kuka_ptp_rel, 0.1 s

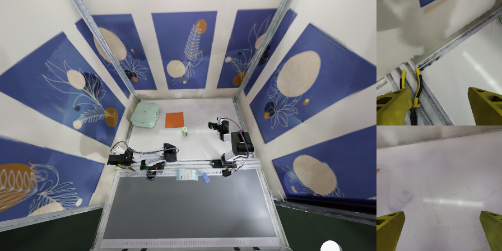R joints 1 87 22 39 -13 6, 377 -266 61, 86 23 -45, 16 -97 -18, 93. L joints 96 33 32 -53 28 34, 61 488 131, 41 57 -71, 80 -60 -1, 68. Camera -166 -16 942, 51 1 -86, -2 -100 -2

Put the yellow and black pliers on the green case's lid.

L: PTP_REL {A1 4.82, A2 1.03, A3 -0.92, A4 -0.06, A5 0.87, A6 3.30}
L: GRIP(68.4)
